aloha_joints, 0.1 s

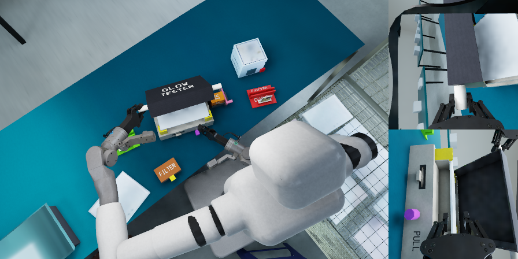R joints 6 25 -74 -87 -56 33 -30, 349 62 118, 84 54 -4, 6 -1 100, 29. L joints -7 68 19 -92 6 -35 -26, 487 263 266, 57 -72 -39, -50 7 -87, 23. Camera 64 237 1263, 24 -12 -96, -43 -90 1
[-0.128, 1.184, 0.338, -1.602, 0.113, -0.608, -0.448, 0.32, 0.097, 0.434, -1.289, -1.524, -0.982, 0.578, -0.518, 0.41]

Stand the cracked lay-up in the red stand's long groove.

[-0.128, 1.184, 0.338, -1.602, 0.112, -0.608, -0.449, 0.31, 0.116, 0.401, -1.283, -1.481, -0.980, 0.563, -0.522, 0.42]
